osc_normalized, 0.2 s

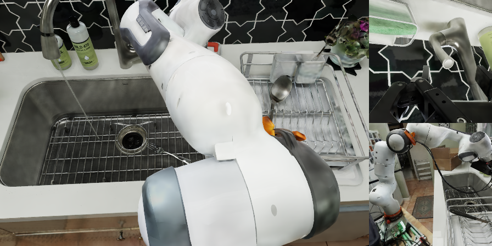R 654 -456 175, 71 -12 -70, 34 92 19, 64. Camera 129 -10 764, 36 -40 -84, -75 -66 -1

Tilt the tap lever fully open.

[0.082, -0.052, -0.121, 0.000, 0.000, 0.000, -0.46]
